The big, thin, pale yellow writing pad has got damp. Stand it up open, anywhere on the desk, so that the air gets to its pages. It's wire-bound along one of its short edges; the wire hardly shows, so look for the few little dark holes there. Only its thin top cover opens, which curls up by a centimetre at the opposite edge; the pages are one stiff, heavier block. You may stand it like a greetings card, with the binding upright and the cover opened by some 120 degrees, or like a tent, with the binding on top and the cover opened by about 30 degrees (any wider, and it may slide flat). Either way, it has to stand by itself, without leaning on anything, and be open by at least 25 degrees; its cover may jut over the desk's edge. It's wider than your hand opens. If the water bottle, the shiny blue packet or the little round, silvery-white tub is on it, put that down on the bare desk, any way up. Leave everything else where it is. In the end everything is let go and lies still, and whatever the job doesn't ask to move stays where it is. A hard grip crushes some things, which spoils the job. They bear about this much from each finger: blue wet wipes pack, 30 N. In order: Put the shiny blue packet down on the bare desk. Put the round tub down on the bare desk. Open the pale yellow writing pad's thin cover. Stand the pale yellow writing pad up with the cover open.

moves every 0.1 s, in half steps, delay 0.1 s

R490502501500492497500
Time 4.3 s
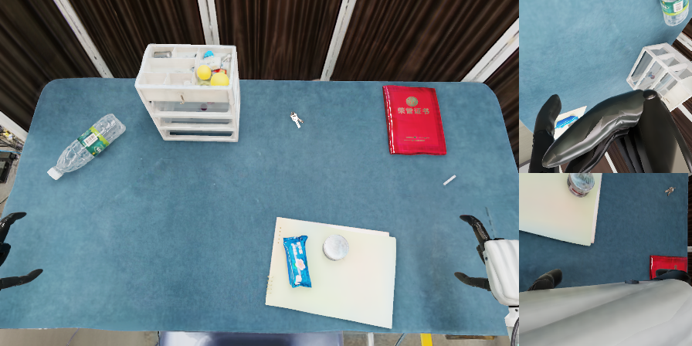C569 R600665268468584545501453588104e612592188 L391661267553568550482451585102e375592189

R480504503500484492500
R466508506500474486500
R459510507500466486500
R455512506500464486495
R453512504500466483495
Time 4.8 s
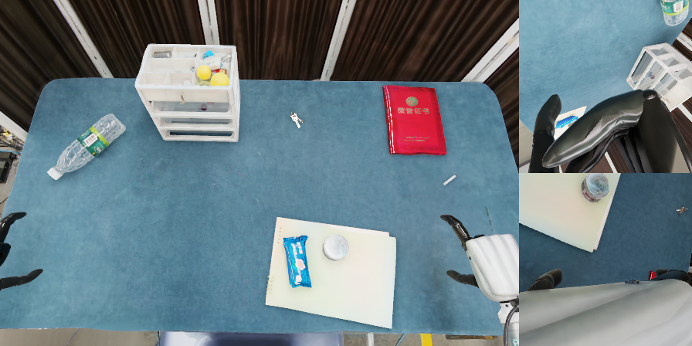C569 R593667269468587538478454586104e611592192 L391661267553568550482451585102e375592189

R448514504500466483500
R448516504500466483500
R445518501500464483500
R445520501500464483500
R443520500499466484500
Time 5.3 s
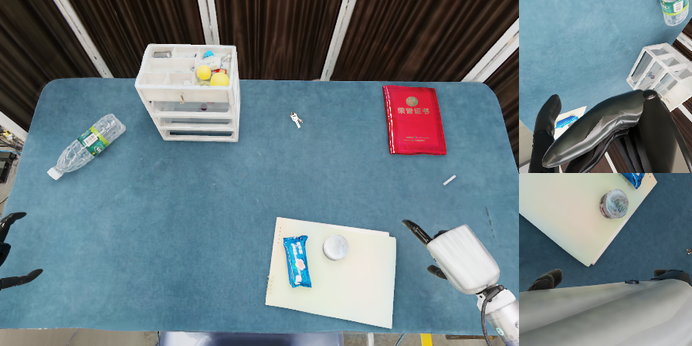C569 R580670270471591529446460574102e609593200 L391661267553568550482451585102e375592189

R442522499499466484500
R439522499500466483495
R439524499500466483495
R438524497499464484500
R438526497500464483500
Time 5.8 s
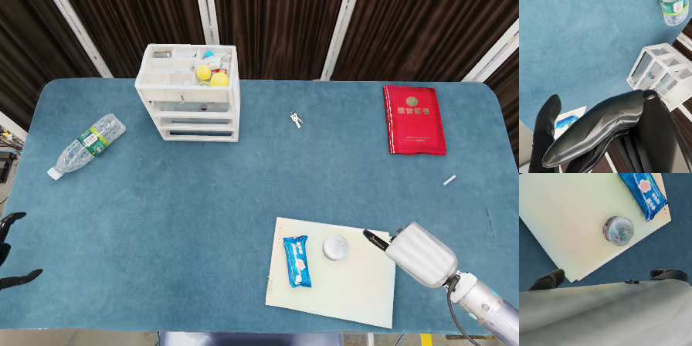C569 R565676269478595520421470554096e606592209 L391661267553568550482451585102e375592189

R436528496500466483500
R435530494500466483500
R434530496500464483500
R434530496500464483500
R434530493499466484500
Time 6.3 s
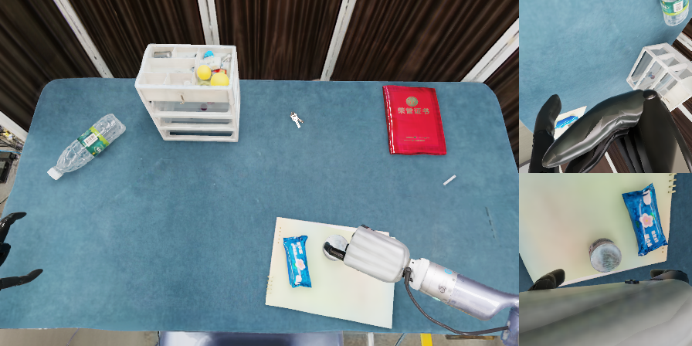C569 R548683268487598515405484526096e599592221 L391661267553568550482451585102e375592189

R435532492499466484500
R462520496501480490500
R463520494501480490500
R456526493499476487500
R458520494500478492500
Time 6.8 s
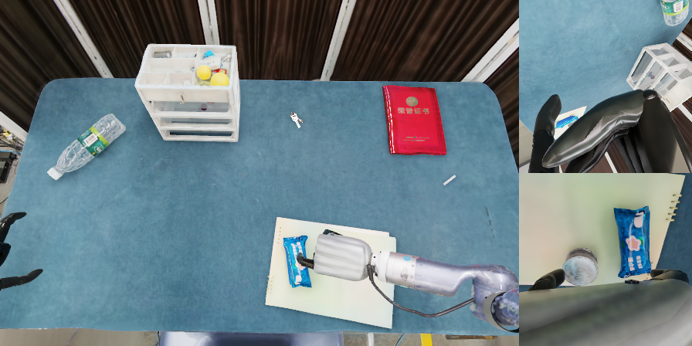C569 R534690267496599512400496500096e590593230 L391661267553568550482451585102e375592189

R472520497500486494500
R475522494499492496500
R475520494500494497500
R482516496
R484512499500496497500
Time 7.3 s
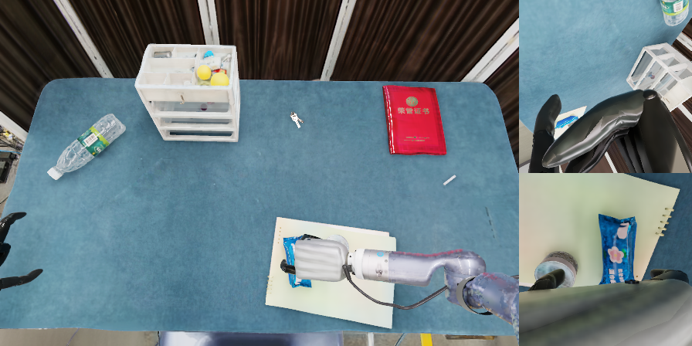C569 R528694266498599512400499493096e584595234 L391661267553568550482451585102e375592189

R486510500
R487508499
R489508497501498499500
R487508499501496499500
R487506499
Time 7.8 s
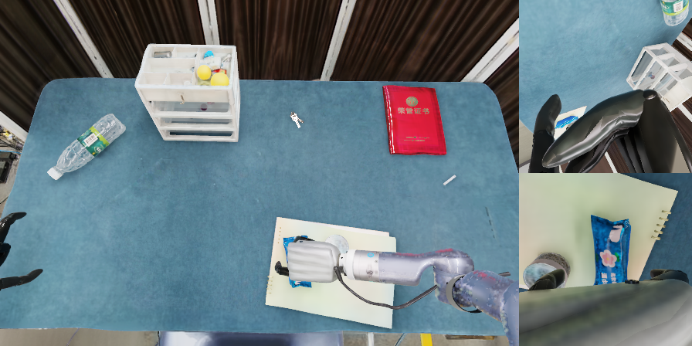C569 R525697265500599512400501490096e582597235 L391661267553568550482451585102e375592189

R494504500
hold
hold
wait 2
R500512500
R499522501
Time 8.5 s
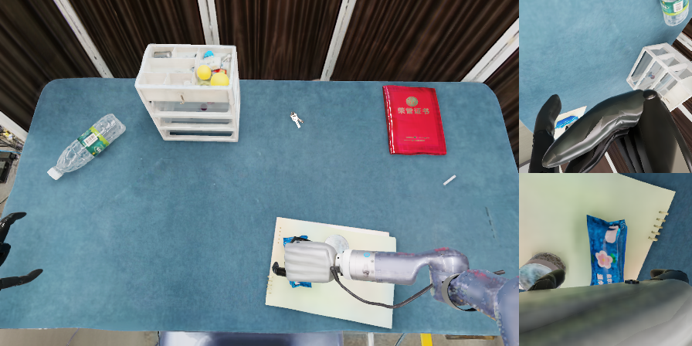C569 R524698266500599512401501490096e581598236 L391661267553568550482451585102e375592189

R499530499
R501530499
R501526499
R500520497
R500516497
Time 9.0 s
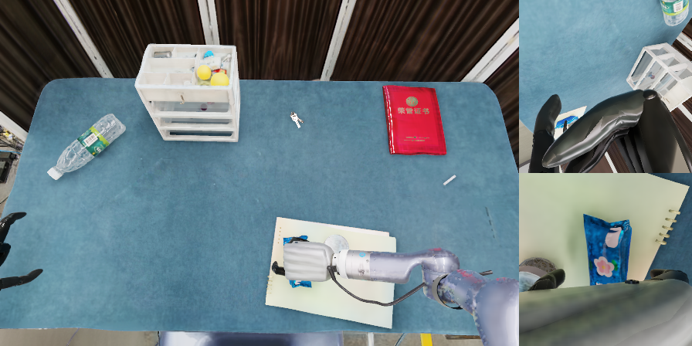C569 R524704266500599512401501490096e579605235 L391661267553568550482451585102e375592189

R500516497
R499514499
R500514497
R501514499
R501508499499500501492
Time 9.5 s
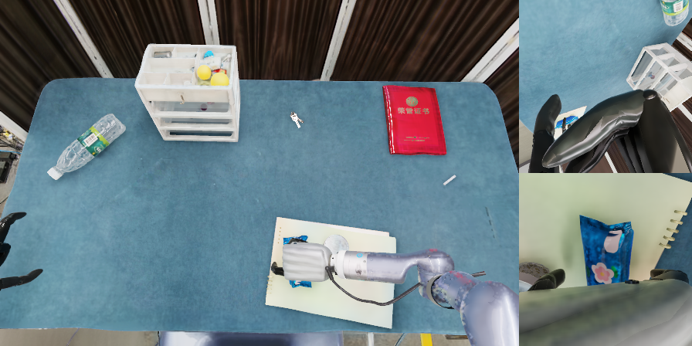C569 R524708266500599512401501490096e578609234 L391661267553568550482451585102e375592189

R500502497499500501492
R500500497500500500484
R500502497500500500484
R503500500500500500484
R503500500500500500484
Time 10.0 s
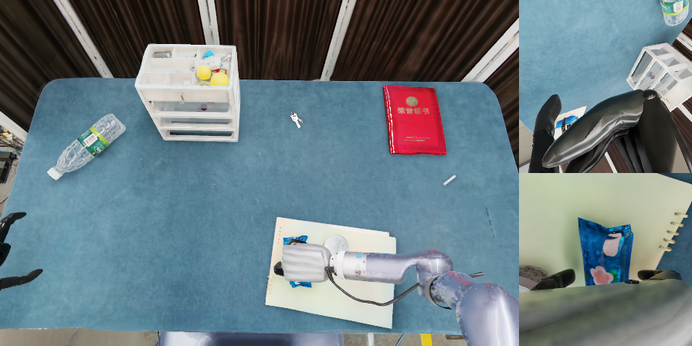C569 R524709266499599512401501490069e578610234 L391661267553568550482451585102e375592189

R501500499500500500484
R501500499500500500484
R500500500500500500484
R501500501500500500484
R501500501500500500492
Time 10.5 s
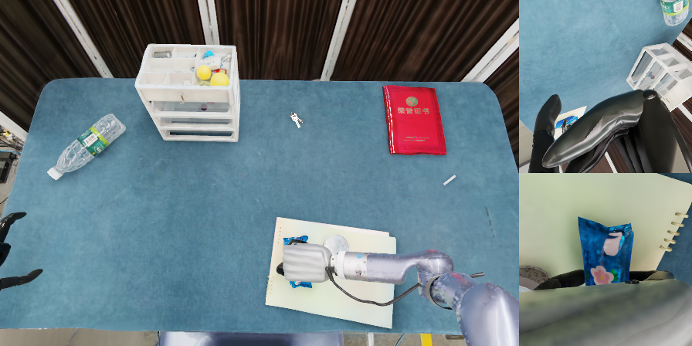C569 R524709266499599512401500490044e578610234 L391661267553568550482451585102e375592189

R500500500500500500492
R499500499500500500492
hold
hold
hold
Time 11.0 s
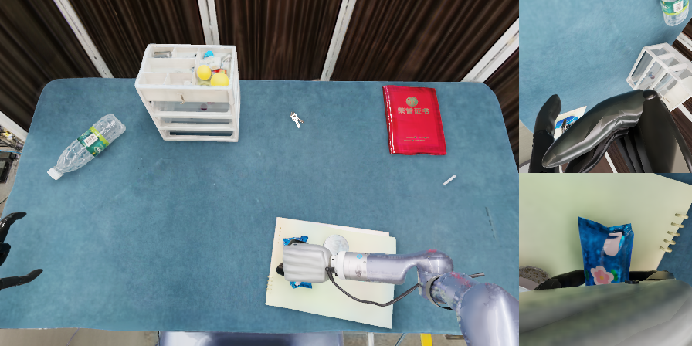C569 R524709266499599512401500490044e578609234 L391661267553568550482451585102e375592189

R496484504
R490470504
R456452516500508500490
R428444524500514500490
R419460527501516501490
R431486524500518500490
